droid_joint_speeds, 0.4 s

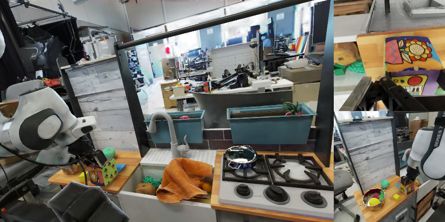R joints 19 47 -5 -129 1 192 16, 547 126 72, 29 2 -96, 0 100 2, 65. Camera 184 -382 411, 86 41 -30, 37 -91 -19

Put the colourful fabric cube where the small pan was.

[-0.01, -0.01, 0.01, 0.00, -0.02, -0.01, 0.01, 0.00]
